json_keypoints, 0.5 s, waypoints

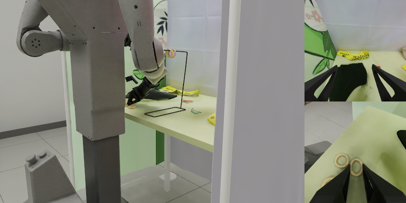R 256 158 14, -38 59 -71, 85 53 -1, 31. L 442 242 273, 92 -2 -39, 0 -100 4, 89. Camera -518 -1061 338, 59 78 -22, 80 -60 -1
{"right": {"points": [301.2, 86.4, 99.5, 234.5, 144.1, 14.3, 277.4, 171.1, 14.0]}, "left": {"points": [330.9, 243.5, 319.6, 441.5, 186.9, 275.3, 441.6, 296.2, 270.9]}}

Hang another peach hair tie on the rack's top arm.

{"right": {"points": [284.0, 48.4, 124.9, 229.3, 116.5, 38.7, 273.8, 141.3, 45.4]}, "left": {"points": [330.2, 245.4, 320.5, 440.8, 188.8, 276.2, 440.9, 298.1, 271.9]}}
